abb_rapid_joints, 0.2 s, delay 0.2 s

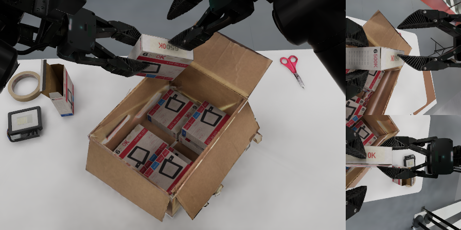R joints -71 -31 41 -87 -3 46 80, 597 -71 363, 20 67 -72, 98 -10 18, 50. L joints -73 28 -56 -75 24 23 -69, 577 -14 317, 3 -81 -59, -98 10 -18, 37. Camera 156 -13 838, 48 -7 -88, -14 -99 0
T_ROB_R: MoveAbsJ [-70.7,-31.4,41.2,-86.9,-3.5,46.1,79.9], vmax, fine, tool0;
T_ROB_R: g_MoveTo 49.8;
T_ROB_L: MoveAbsJ [-72.8,28.1,-56.5,-75.0,24.5,22.7,-69.1], vmax, fine, tool0;
T_ROB_L: g_MoveTo 37.2;

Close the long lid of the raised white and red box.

T_ROB_R: MoveAbsJ [-70.7,-31.4,41.2,-86.9,-3.4,46.0,80.3], vmax, fine, tool0;
T_ROB_R: g_MoveTo 49.6;
T_ROB_L: MoveAbsJ [-72.8,28.1,-56.5,-75.0,24.4,22.7,-69.2], vmax, fine, tool0;
T_ROB_L: g_MoveTo 19.9;
